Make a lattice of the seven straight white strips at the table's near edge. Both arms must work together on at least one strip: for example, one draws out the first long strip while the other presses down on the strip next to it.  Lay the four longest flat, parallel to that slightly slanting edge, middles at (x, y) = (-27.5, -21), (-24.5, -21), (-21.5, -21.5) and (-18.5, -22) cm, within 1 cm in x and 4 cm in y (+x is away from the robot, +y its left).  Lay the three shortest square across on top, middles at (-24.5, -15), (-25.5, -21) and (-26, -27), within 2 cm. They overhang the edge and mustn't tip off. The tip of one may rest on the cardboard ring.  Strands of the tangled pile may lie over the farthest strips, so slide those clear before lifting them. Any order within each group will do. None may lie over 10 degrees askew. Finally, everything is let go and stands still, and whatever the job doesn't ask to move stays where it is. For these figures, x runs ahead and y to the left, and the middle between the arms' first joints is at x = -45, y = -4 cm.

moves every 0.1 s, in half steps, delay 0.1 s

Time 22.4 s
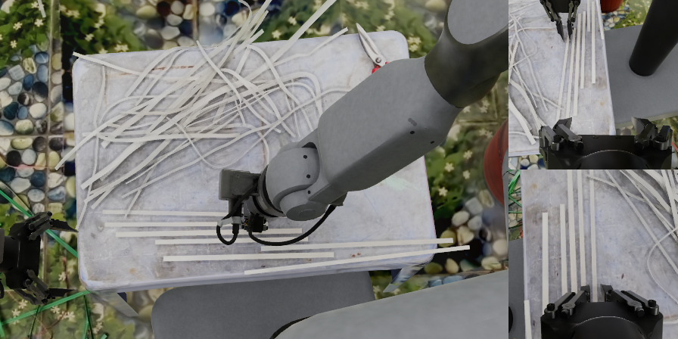C577 R491780295469595500502500600015e567638318 L430748271548588501503500400087e377642190

R502510500
R500506500
hold
hold
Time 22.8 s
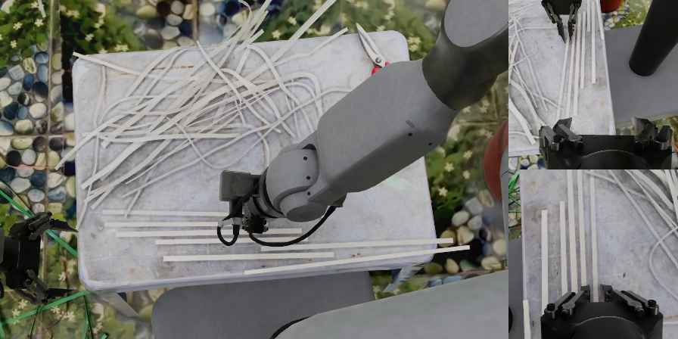C577 R492781295469595500502500600015e567639318 L430748271548588501503500400087e377642190

hold
R502502500
R504504500
R506504500500500500485
R506502500500500500485
R506502502500500498492
R504500502500500498495
